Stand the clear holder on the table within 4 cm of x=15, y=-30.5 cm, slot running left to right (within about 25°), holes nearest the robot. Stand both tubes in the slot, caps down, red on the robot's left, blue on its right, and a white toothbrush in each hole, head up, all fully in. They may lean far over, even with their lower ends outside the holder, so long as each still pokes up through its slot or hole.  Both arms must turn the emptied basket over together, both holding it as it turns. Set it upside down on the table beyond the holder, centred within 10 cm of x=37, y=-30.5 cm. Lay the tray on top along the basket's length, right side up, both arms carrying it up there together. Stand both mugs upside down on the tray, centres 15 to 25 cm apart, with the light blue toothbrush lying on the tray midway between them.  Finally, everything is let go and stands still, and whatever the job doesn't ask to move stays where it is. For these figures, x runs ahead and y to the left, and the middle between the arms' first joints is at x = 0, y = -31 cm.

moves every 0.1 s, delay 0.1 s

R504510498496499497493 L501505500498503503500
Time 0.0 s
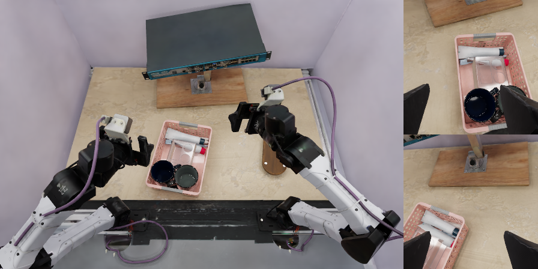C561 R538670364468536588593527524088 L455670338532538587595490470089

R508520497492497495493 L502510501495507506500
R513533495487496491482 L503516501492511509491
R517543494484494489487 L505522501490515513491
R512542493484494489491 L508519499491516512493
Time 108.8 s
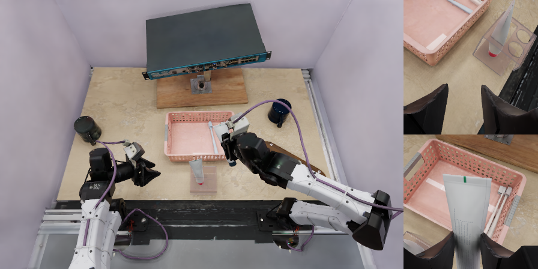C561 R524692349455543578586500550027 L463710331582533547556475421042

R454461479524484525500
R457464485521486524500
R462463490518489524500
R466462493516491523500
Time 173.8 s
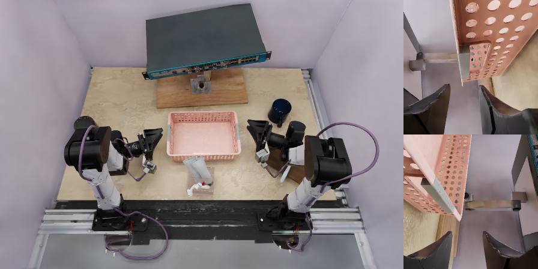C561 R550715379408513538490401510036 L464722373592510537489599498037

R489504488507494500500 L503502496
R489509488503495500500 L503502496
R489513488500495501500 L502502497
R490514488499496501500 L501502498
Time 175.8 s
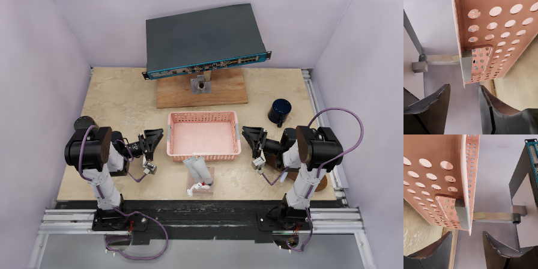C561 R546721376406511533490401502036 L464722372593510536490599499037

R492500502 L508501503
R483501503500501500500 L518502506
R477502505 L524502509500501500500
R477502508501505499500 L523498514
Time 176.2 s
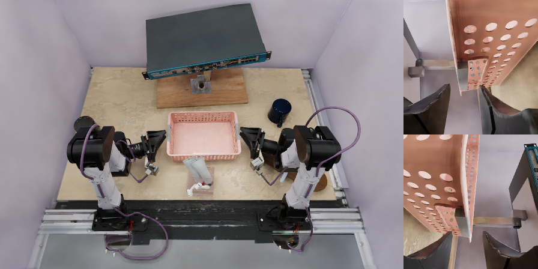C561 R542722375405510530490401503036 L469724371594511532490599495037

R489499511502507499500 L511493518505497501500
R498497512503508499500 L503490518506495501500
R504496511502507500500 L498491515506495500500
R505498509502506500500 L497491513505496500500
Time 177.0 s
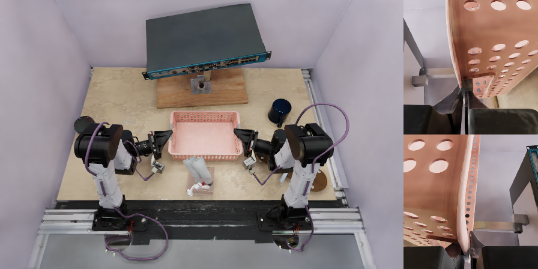C561 R538722376406510533490401502003 L474722373595509531490600500004

R502500503 L496502506499496501500
R502500503 L496502506499496501500
R502500503 L496502506499496501497
R502500503 L497502505499496501497
R501499503 L497502504499497501497
R501499502 L498502503
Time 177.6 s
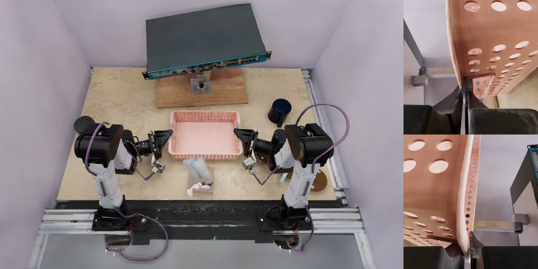C561 R538722376406511533490401502003 L474722373595509531490600500004

R500489504497501500498 L497492506496498501497
R499480506494500500498 L496482508493499500497
R498471508487499500498 L495473509486499500497
R496466508483497500498 L493469510482500500497
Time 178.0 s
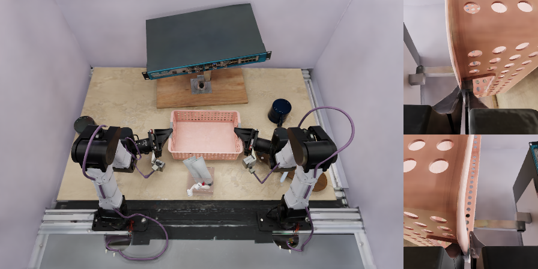C561 R538720377407513534489401507003 L474720375594511532490599495004

R494470506478496502498 L491472508477500499497
R492479502473496503498 L490481504472501498497
R492491498468496504498 L489492499467501496497
R491494495467496505498 L489496496466501495497
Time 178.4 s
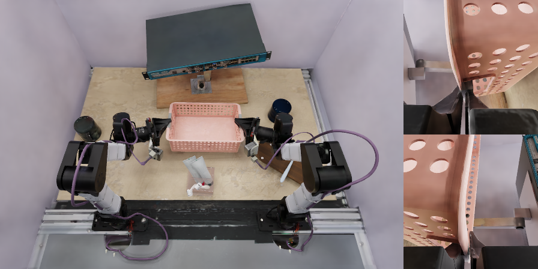C561 R537709380407518531490403524003 L473709379594517530490597478004

R492490495468496506498 L490493496468501494497
R491486495470496507498 L490488496470501493497
R491485495471496508498 L491487496472500493497
R491486495471497509498 L490488495472500492497
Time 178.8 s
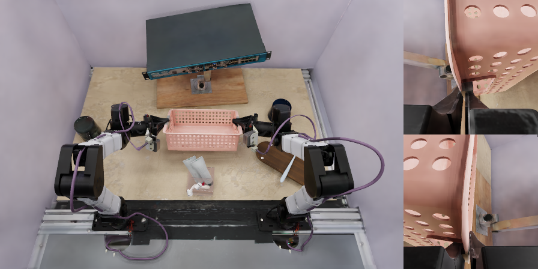C561 R535709380406524525492416553003 L471709380594524526492585448004

R492489494471497510499 L491491494472500492497
R491491495471497511499 L491492495472500491497
R492494496471498511499 L491496496472500490497
R492497497470498511499 L491499495471500489497
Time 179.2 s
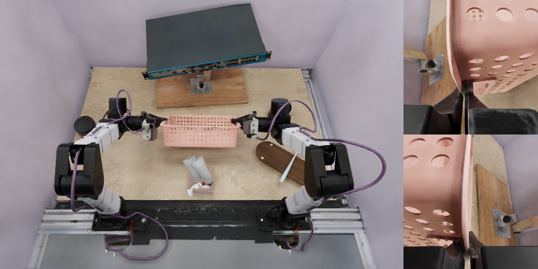C561 R533707379405526520497433574002 L469707380593529521496568427003

R492498497471499511499 L491501494471500488498
R492496499471499511499 L491499494471500487498
R493496500472500511499 L492497495472500485498
R492498500471500511499 L492496496472499484498
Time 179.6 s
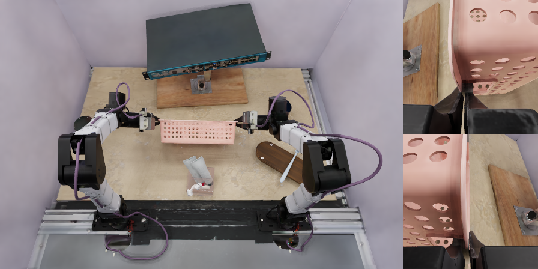C561 R531709379404525515503456590002 L467710380594531515499545411003

R492501498470501511499 L492497495472497483498
R492502498469501510499 L492497495471496483498
R493501499469502510499 L493496496471494483498
R494500501470503510499 L494495498471494483497
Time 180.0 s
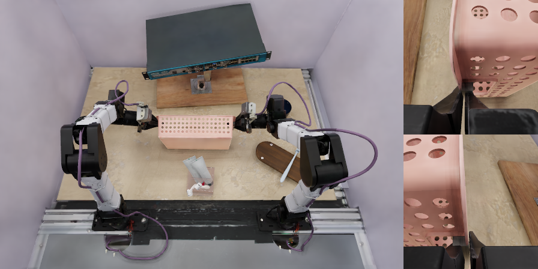C561 R529711378404523513509482598003 L465713379595530509504519402004

R494498502471503509498 L494493500472492483497
R494498503471504509498 L494491503473491483497
R494500502469504508498 L494494502472490482497
R494501502468505507498 L494496502472490483497
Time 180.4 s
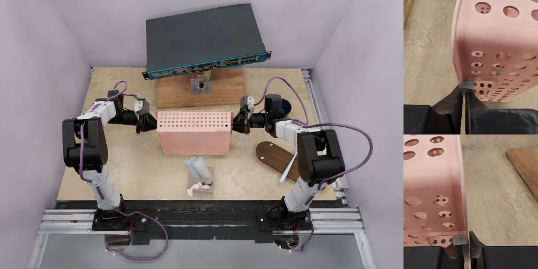C561 R528713377403522513515508599003 L463714378596527508511492401004

R494503502468506506498 L494499503472489484496
R494504503468506505498 L495500503473489485496
R494505505469507504498 L495502504474488486496
R494505506470507503498 L495502504475488487495
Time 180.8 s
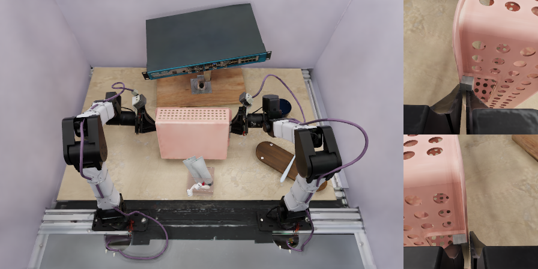C561 R526715376403522512520537591004 L462716377596524512520463409005

R495506506470508502498 L496503504475489488495
R495507506471508501497 L496503504476490490495
R496509507471508500497 L497503504476491492495
R497510508471508500497 L498504504475492493494
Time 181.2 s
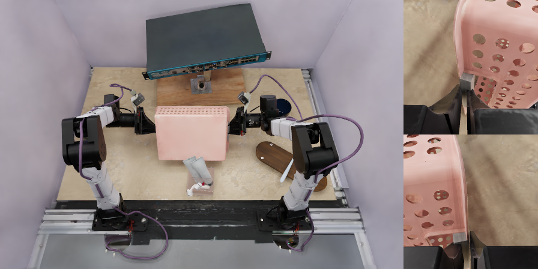C561 R525718376404525512525561575004 L460720378595526517530440426007

R497513508471508499497 L498506502474494494494
R498514507471508498497 L499507503475495496494
R498515507472508498497 L499506504476495497494
R499516507472509497497 L500506503476495498493
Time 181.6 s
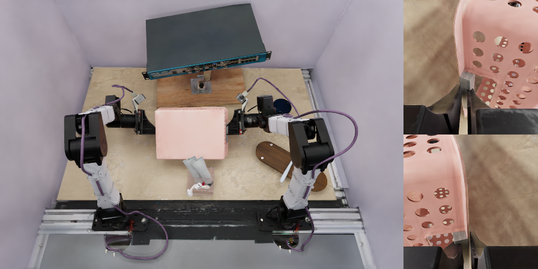C561 R524722376405530510531578554004 L459725378593533516536423448007

R500519507472509496497 L501507502475496499493
R501521507472509495497 L502509502474496499493
R501524507473508495496 L502512502474497500493
R501526506473507494496 L502514501474497500493
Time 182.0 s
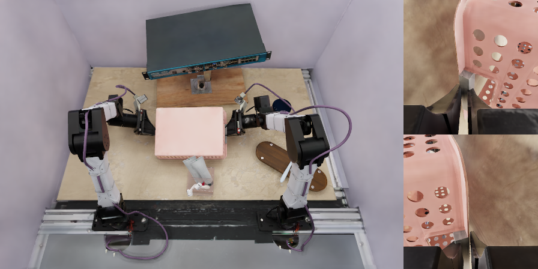C561 R524726376407536507537588529005 L459730378591541510542414471008

R501527506475505495496 L502515500476498499493
R502528505477504495496 L503516499478498498492
R502528504483502496496 L503515499484498497492
R502528503489502497496 L503515500490498496492
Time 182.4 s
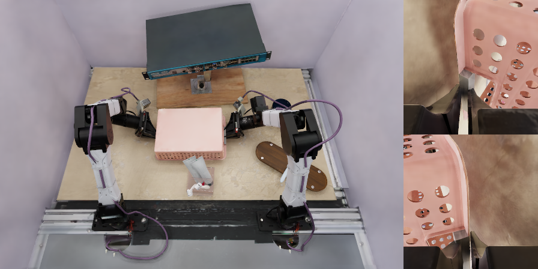C561 R524733376409542501542591505006 L458737378588547500547412493008

R502520504494501498496 L503508501495498495492
R502513506 L503501504499498495492
R502507508 L503497506501498495492
R501507507 L503497506502499494492
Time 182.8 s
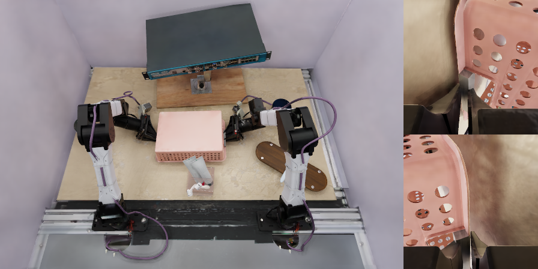C561 R524737375410544498544590497006 L458741376588548497548412501008

R501507507502501500514 L503497506502499494514
R501507507502501500510 L503497506503499494507
R501506507502501500509 L503497505503499494506
R499498505503500504500 L502501504504499496500
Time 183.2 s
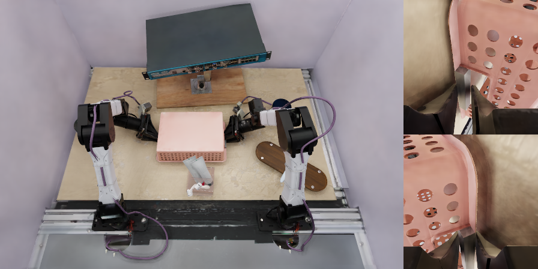C561 R525740376412547499547588495016 L459740377588547497547412503016

R498497505503499504500 L503500504504499496500
R498497503503499503500 L503500504504500496500
R498497501501499503500 L503500502503500497500
R503496499 L498499500
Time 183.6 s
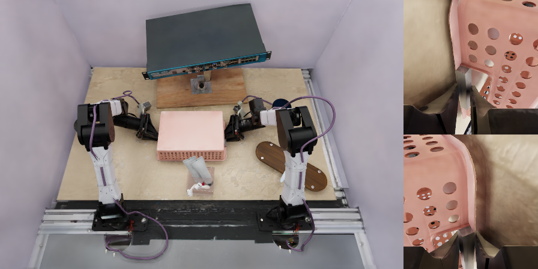C561 R525740377411546500546589496015 L458740378589545499545411502015

R507495498 L493498499
R515493498 L485496498
R520491497 L479494498
R518491496 L479493498
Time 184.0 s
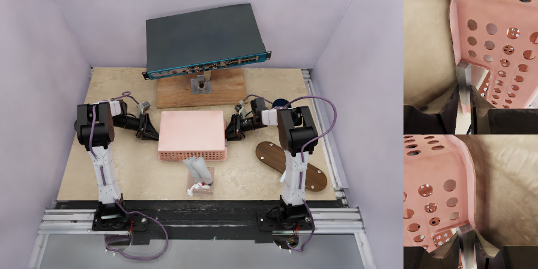C561 R527740378411546501546589498015 L457740379590543500543410499015

R516487493498498502500 L480489496
R514483490497497502500 L482485494497502502500
R512479490497497503500 L486481493496502501500
R510476491497498503500 L489478493495501501500
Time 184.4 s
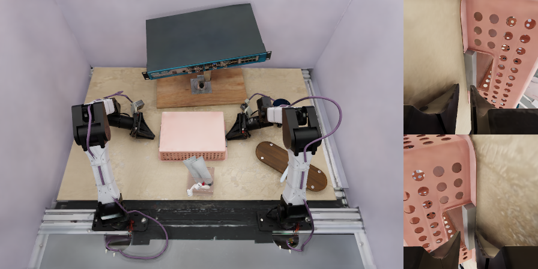C561 R533739379412547502547588499015 L451739380590544502544410497015

R505479490497498503500 L494482491494501500500
R500481490498498503500 L498485491494501500500
R498482492499498503500 L499486493495501500500
R498482494500498503500 L499487495496501501500
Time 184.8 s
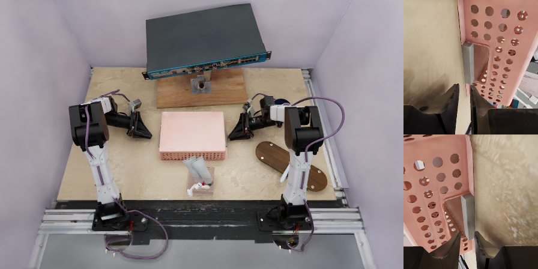C561 R535738378412547501547588497015 L449737379590543501543410497015

R498482495500498503500 L499488495496501501500
R497482495500498504500 L499488496496501501500
R498483496501499503500 L499489496496500500500
R498486498 L500491496497500500500
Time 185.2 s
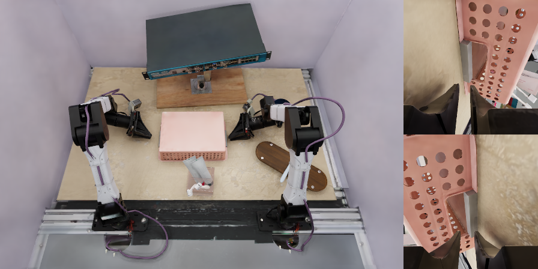C561 R535736377411546499546589496015 L449736379590544500544410499015

R499491499 L500493497
R499498498 L500495498
R500504497 L500496500
R500505498 L500496501
